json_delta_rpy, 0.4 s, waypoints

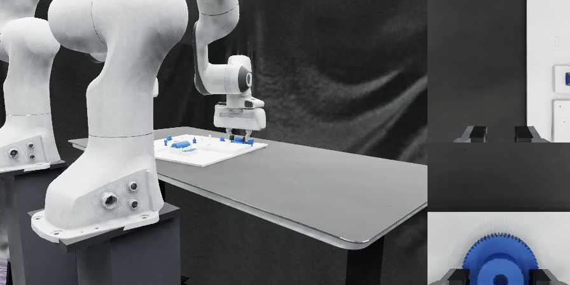R 627 30 27, 0 0 -100, 17 -99 0, 47. L 401 342 139, 1 0 -100, 17 -99 0, 22. Camera -312 -802 235, 69 70 -18, 72 -70 0

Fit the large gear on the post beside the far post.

{"right": {"position": {"x": 2.5, "y": -0.2, "z": 1.3}, "rotation": {"roll": -0.1, "pitch": 0.0, "yaw": -0.5}}, "left": {"position": {"x": -0.4, "y": -0.2, "z": 0.2}, "rotation": {"roll": 0.3, "pitch": -0.7, "yaw": 0.0}, "grip": 0.30}}
